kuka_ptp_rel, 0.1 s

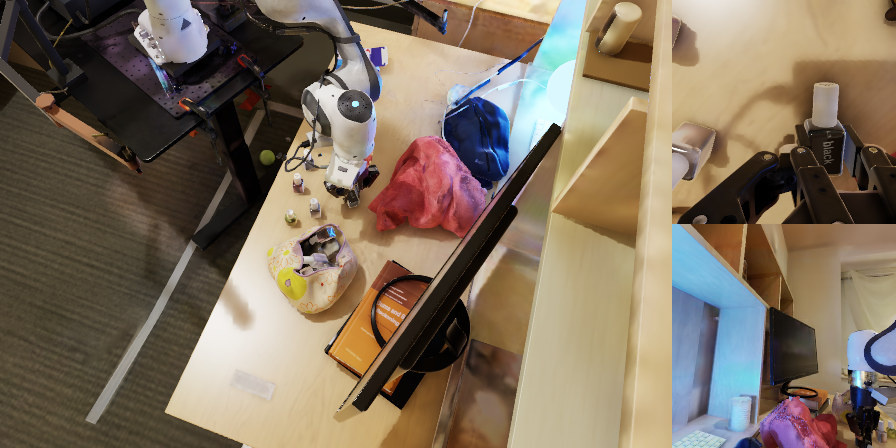R joints 7 46 -10 -99 13 144 16, 659 -30 21, -1 0 -100, 45 89 0, 29. Camera 1074 -530 1138, -31 33 -89, 74 67 -1

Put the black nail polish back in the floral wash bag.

PTP_REL {A1 0.11, A2 -0.76, A3 -0.18, A4 -0.24, A5 -0.16, A6 -0.56, A7 0.09}
GRIP(9.6)
